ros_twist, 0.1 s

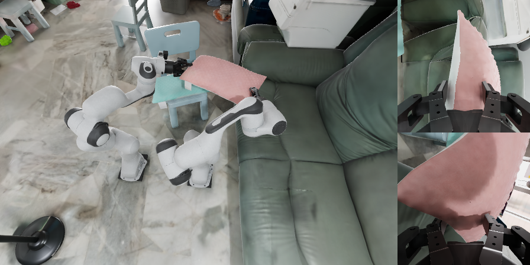R 211 -506 606, 89 21 -41, 31 39 87, 53. L 388 -143 596, 28 -92 -29, -3 -30 95, 48. Camera -553 -283 1453, 51 5 -86, 9 -100 0

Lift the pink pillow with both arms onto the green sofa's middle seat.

right_twist: {linear: {x: -0.121, y: -0.068, z: 0.009}, angular: {x: -0.02, y: 0.04, z: -0.21}}
right_gripper: {position: 0.017}
left_twist: {linear: {x: -0.046, y: -0.112, z: 0.005}, angular: {x: 0.00, y: 0.04, z: -0.22}}
left_gripper: {position: 0.010}
